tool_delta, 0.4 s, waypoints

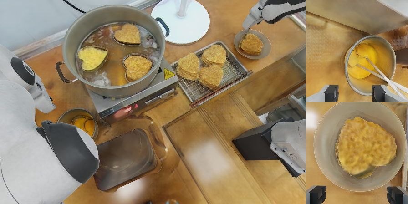R 567 785 731, 0 100 0, -83 0 -55, 76. L -434 698 239, 22 94 -27, 60 -35 -72, 39. Camera 928, 0 95 33, 100 0 0

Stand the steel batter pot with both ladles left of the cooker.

done
